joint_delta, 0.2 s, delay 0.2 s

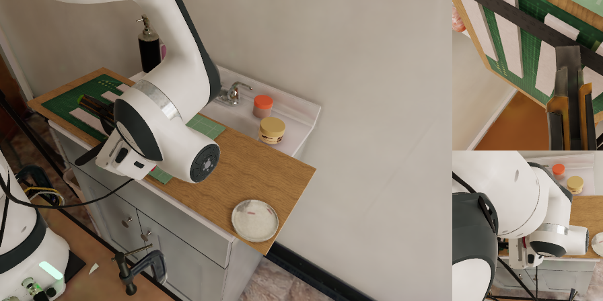R joints -11 -3 -24 -164 64 100 27, 293 68 107, 23 93 -28, -82 3 -57, 31. Camera -36 -420 533, 63 34 -70, 53 -85 7

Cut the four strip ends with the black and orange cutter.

R516517514544523490523481
